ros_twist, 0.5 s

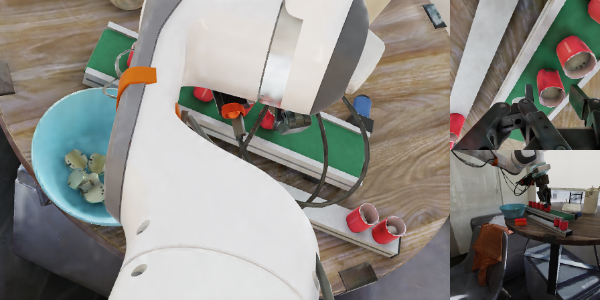R 660 -335 76, 1 -26 -97, 100 5 0, 47. Camera 298 0 711, 40 -34 -85, -14 -94 31

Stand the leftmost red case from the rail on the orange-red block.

twist: {linear: {x: -0.015, y: 0.005, z: 0.066}, angular: {x: 0.04, y: -0.03, z: -0.10}}
gripper: {position: 0.046}
